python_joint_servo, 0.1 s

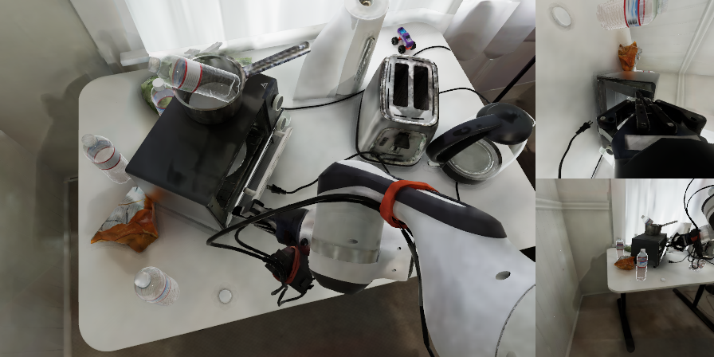R joints 8 8 11 -136 127 146 -62, 559 268 177, 56 69 -46, 27 38 89, 0. Camera 322 268 856, 40 -10 -91, -26 -97 0
arm.servo_j([0.141, 0.147, 0.197, -2.372, 2.212, 2.549, -1.082])
arm.gripper.move(0.000)

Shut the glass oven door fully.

arm.servo_j([0.162, 0.210, 0.209, -2.297, 2.227, 2.590, -1.063])
